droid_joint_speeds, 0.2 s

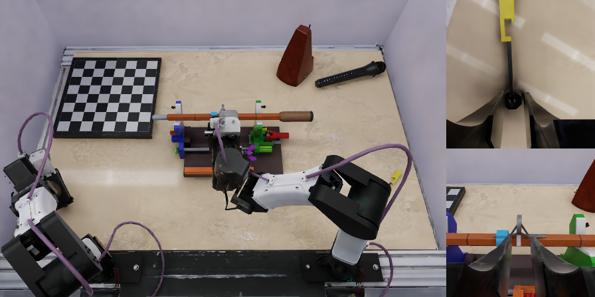R joints 62 100 46 60 61 -6, 330 -10 195, 100 1 5, 1 -100 1, 22. L joints 40 65 25 -20 6 11, 182 443 18, 45 24 -86, 47 -88 0, 20. Camera -165 -13 957, 48 1 -88, 0 -100 -1

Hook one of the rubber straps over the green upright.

[0.00, 0.00, 0.00, 0.00, 0.00, 0.00, 0.75, 0.01, -0.17, 0.23, -0.42, -0.01, 0.01, 0.90]
